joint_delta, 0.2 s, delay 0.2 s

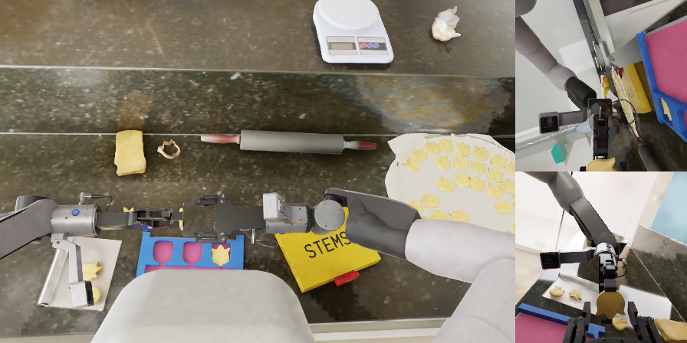R joints 81 49 -115 -97 60 -40 25, 368 48 140, 0 100 0, 96 0 29, 46. L joints -78 62 110 -91 60 -34 56, 367 77 139, 0 -100 0, 29 0 -96, 43. Camera -7 11 846, 56 -11 -82, -6 -99 9

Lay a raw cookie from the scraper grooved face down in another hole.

R501484503500494509483499 L500500500500500500500498
